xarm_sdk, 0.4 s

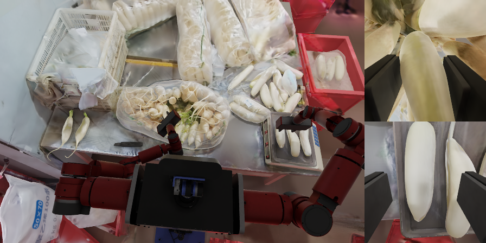R 465 -542 215, 17 -11 -98, -2 -99 11, 58. L 530 152 131, 76 26 -60, -60 63 -49, 35. Camera -104 13 1317, 45 3 -89, 9 -100 1
right.set_servo_cartesian([465.3, -541.8, 214.8, 173.7, -9.6, -0.1])
right.set_gripper_position(637)
left.set_servo_cartesian([530.2, 152.0, 131.3, -140.6, 39.1, -108.7])
left.set_gripper_position(380)

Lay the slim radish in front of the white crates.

right.set_servo_cartesian([465.4, -541.6, 214.9, 173.7, -9.7, -0.1])
right.set_gripper_position(623)
left.set_servo_cartesian([508.6, 150.0, 141.2, -140.7, 39.2, -109.0])
left.set_gripper_position(0)
